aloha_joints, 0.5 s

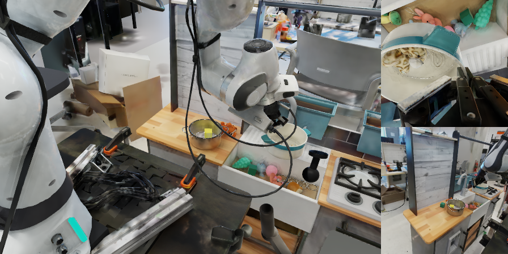R joints -22 47 2 -115 0 186 -3, 633 -226 126, 38 -13 -92, 31 95 0, 6. Camera -134 -390 663, 69 43 -58, 52 -85 -1
[-0.392, 0.815, 0.040, -2.004, -0.002, 3.247, -0.048, 0.06]

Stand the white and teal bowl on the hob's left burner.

[-0.512, 0.898, 0.080, -1.819, -0.026, 3.128, -0.113, 0.00]
